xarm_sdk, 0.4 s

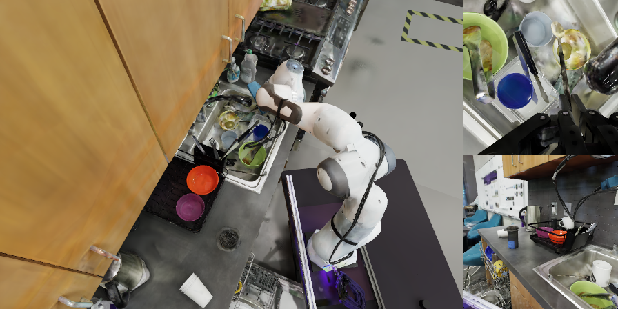R 627 216 325, 20 29 -93, 89 35 30, 8. Camera -182 421 1445, 45 -4 -89, -10 -99 0
arm.set_servo_cartesian([626.8, 216.0, 324.6, 162.1, -10.8, 115.0])
arm.set_gripper_position(80)

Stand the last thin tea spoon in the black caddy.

arm.set_servo_cartesian([537.5, 257.2, 418.4, 162.6, -2.5, 121.8])
arm.set_gripper_position(0)
